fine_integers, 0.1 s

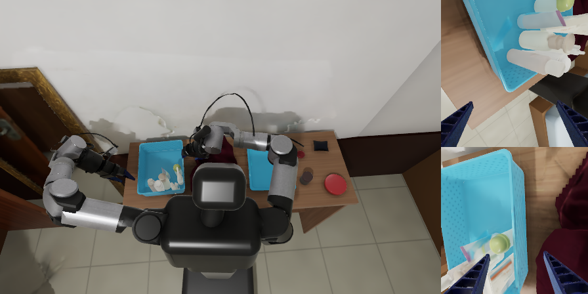R 375 128 147, 18 48 -86, 11 -88 -47, 66. L 250 411 156, -5 -60 -80, -14 -79 60, 103. Camera -195 -33 1263, 49 1 -87, 1 -100 0
37451,12782,14707,-26279,-856,-2799,6595,25045,41102,15570,24909,-2002,-82,10340

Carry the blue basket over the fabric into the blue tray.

37437,12795,14723,-26280,-850,-2795,6716,25140,40708,15294,25162,-2123,-153,10340
